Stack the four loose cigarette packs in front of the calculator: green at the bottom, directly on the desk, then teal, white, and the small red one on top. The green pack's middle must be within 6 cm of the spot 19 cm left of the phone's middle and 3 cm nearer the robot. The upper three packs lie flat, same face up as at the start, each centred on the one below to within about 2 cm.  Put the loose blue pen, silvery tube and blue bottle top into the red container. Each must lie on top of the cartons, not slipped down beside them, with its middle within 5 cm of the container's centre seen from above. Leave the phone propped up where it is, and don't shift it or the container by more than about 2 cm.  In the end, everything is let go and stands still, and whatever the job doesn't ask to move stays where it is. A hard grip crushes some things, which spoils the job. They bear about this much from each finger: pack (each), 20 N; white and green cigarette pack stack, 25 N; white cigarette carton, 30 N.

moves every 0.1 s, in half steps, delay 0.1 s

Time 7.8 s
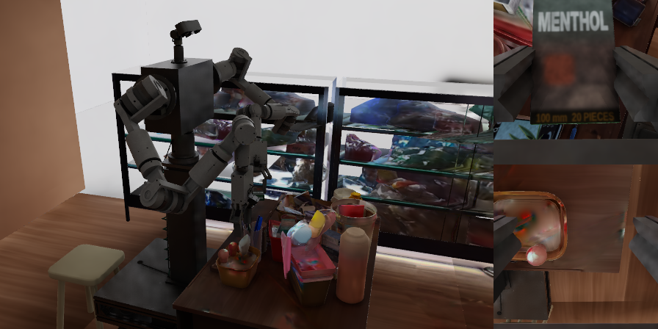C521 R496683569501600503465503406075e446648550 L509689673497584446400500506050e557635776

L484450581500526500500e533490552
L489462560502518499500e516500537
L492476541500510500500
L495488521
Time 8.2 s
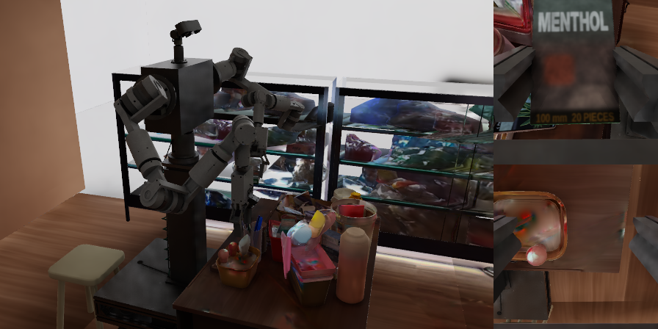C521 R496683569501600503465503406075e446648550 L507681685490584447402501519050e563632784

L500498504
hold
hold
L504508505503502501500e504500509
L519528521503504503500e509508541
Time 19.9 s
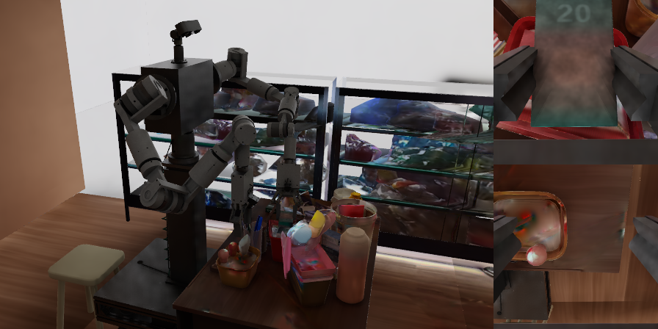C521 R496683569501600503465503406075e446648550 L537702633492584446401499515048e554607752

L504444584499508498500e570444572
L505446586499510498500
L502444585499508498500
L502446585500508500500
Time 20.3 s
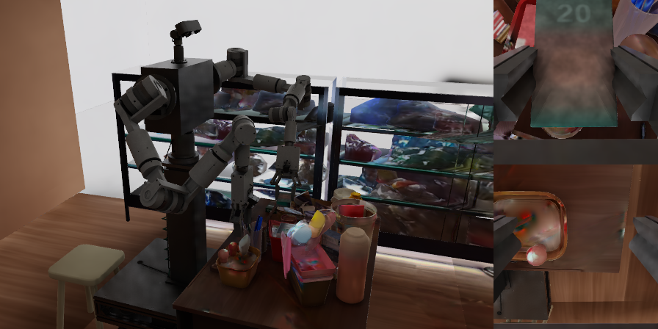C521 R496683569501600503465503406075e446648550 L537688653488584447402500521048e569596770

L502446585500508500500
L502446585500506500500
L500444585499508498500
L500444585499508498500
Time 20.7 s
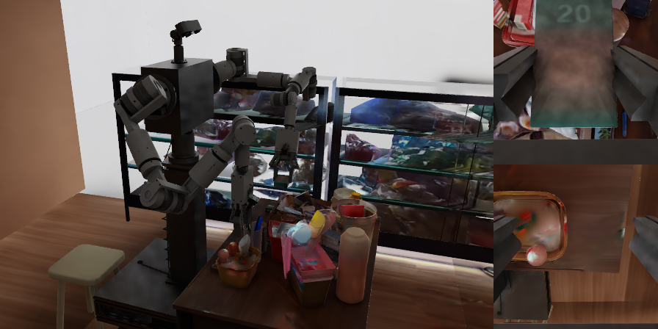C521 R496683569501600503465503406075e446648550 L536677672485584448404500528048e577589786

L500446585500508500500
L500450579500506500500
L501454575500506500500
L502466555e507498557
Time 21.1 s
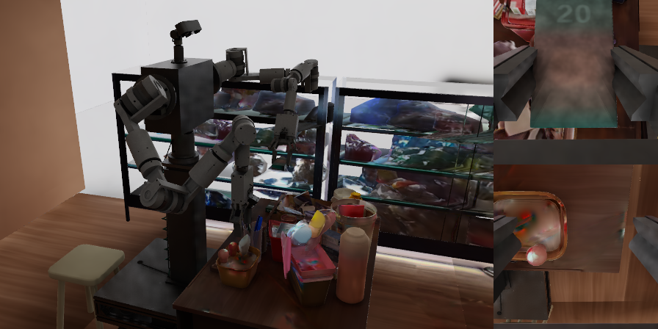C521 R496683569501600503465503406075e446648550 L535667687483584449406500533048e580584800

L503476535500502500500e504510539
L498490518
L500498504
hold
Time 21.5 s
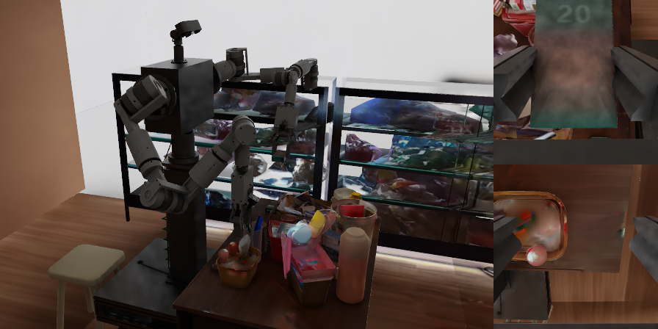C521 R496683569501600503465503406075e446648550 L536662694482584449406501534048e581584808

hold
L503508501e500508506
L508530510499500503500e501530519
L515560522497498503500e500556539
L520588535497496503500e496578557
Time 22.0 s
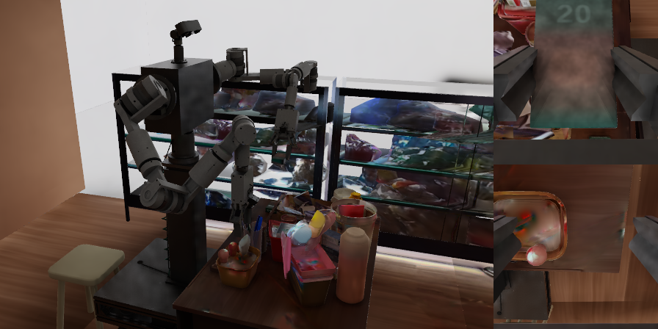C521 R496683569501600503465503406075e446648550 L537667696481583448406500535048e581588812

L517610551497498503500e487590571
L512624570e477594586
L504632588e467590594
L493630599e459578599
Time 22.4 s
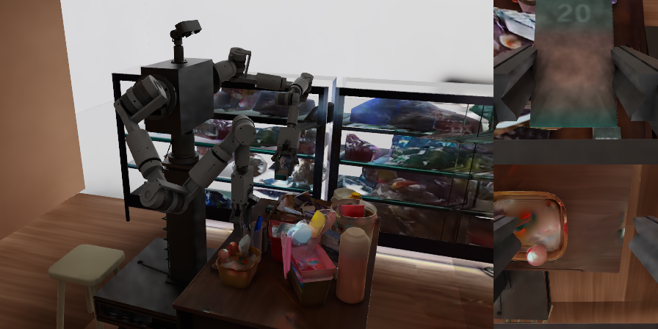C521 R496683569501600503465503406075e446648550 L540691708481582447406500534048e577606827

L483620607502500499500e454564597
L475604608504502499500e453548589
L472584596506502498500e458534574
L475562576e468522555
